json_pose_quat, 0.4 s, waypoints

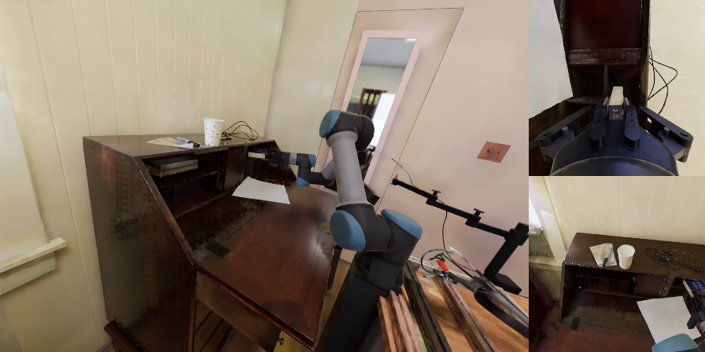R 674 -320 175, 96 27 -13, 12 4 99, 28. Camera 193 678 422, 39 -86 -32, -87 -46 17
{"arm": {"position": [0.674, -0.320, 0.175], "rotation": [0.401, 0.453, 0.599, 0.525], "gripper": 0.028}}

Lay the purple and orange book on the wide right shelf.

{"arm": {"position": [0.707, -0.326, 0.170], "rotation": [0.377, 0.433, 0.616, 0.539], "gripper": 0.000}}
